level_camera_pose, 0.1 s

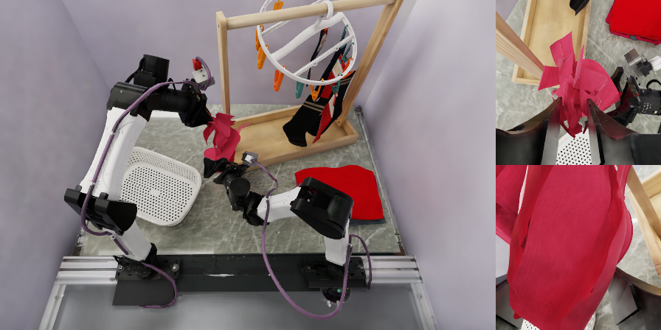R -89 782 493, -34 -2 94, 70 66 26, 75. L -98 588 526, 78 51 36, 42 -1 -91, 28. Camera 957, 2 85 52, 100 -2 0
R478696373466498594570566526075 L475647381578551536542499409028

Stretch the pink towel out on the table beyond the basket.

R478698375466501594570567525074 L475647381578551536542499409000
